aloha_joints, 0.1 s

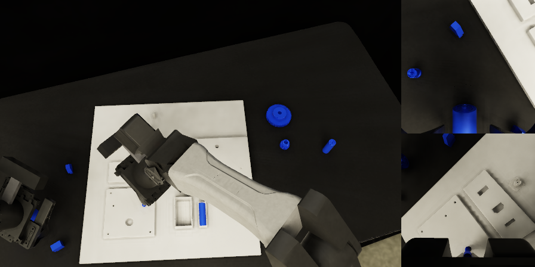R joints 33 125 101 -42 -17 4, 370 52 45, 16 45 -88, 56 -77 -30, 9. L joints 11 114 82 -45 19 53, 391 303 21, 26 -28 -92, -70 -71 2, 64. Camera 146 -5 777, 42 -12 -90, -29 -96 0
[0.193, 1.991, 1.425, -0.789, 0.326, 0.928, 0.86, 0.576, 2.187, 1.769, -0.740, -0.298, 0.073, 0.13]

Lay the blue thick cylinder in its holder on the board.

[0.194, 1.988, 1.435, -0.787, 0.327, 0.929, 0.85, 0.577, 2.186, 1.765, -0.745, -0.295, 0.083, 0.00]
